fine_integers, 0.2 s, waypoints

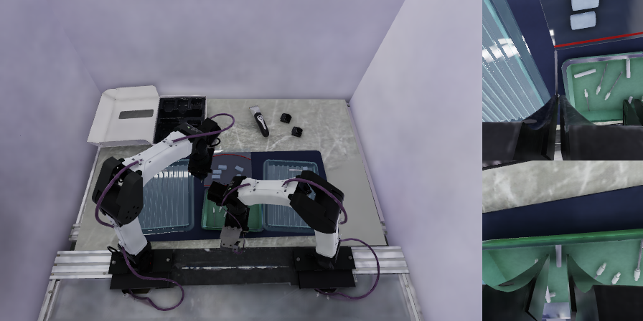R 136 -17 21, -21 2 -98, 16 99 -2, 20. L 274 111 110, 19 -4 -98, -18 -98 0, 4. Camera -177 2 965, 52 -3 -86, -2 -100 3
13615,-1680,2138,-2446,-29182,-34,2023,27437,11136,11041,30957,-2786,2997,386

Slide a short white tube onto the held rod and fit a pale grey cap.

13585,-1627,2036,-2441,-29251,-65,0,27437,11136,11041,30962,-2787,2987,0
